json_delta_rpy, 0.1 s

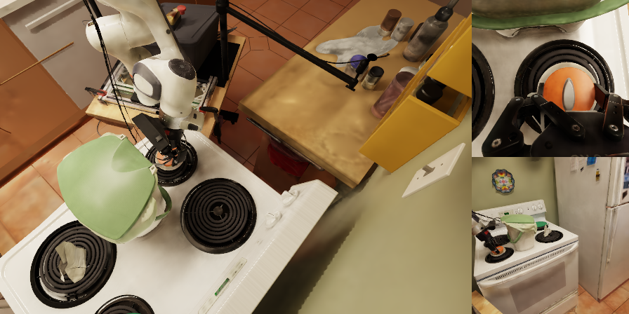R 249 -349 42, -22 -33 -92, -83 55 0, 78. Camera 572 -672 826, -11 44 -89, 97 26 1

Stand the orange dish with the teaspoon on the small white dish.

{"arm": {"grip": 1.00}}
